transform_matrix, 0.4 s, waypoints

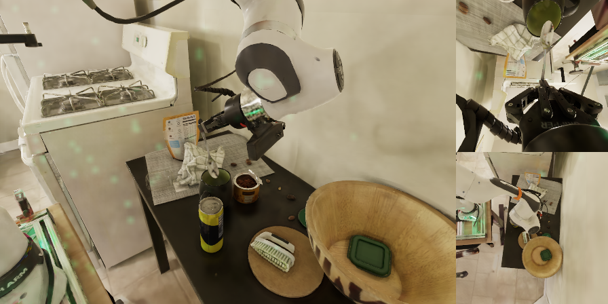R 463 -2 257, -15 83 -54, -99 -17 1, 8. Camera 131 -425 522, 60 60 -54, 72 -70 2
matrix: 0.078 -0.986 -0.147 0.463 -0.538 -0.165 0.827 -0.002 -0.840 0.015 -0.543 0.257; gripper: 0.008

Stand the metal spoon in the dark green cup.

matrix: 0.094 -0.985 -0.146 0.463 -0.538 -0.174 0.825 -0.007 -0.838 0.001 -0.546 0.193; gripper: 0.000
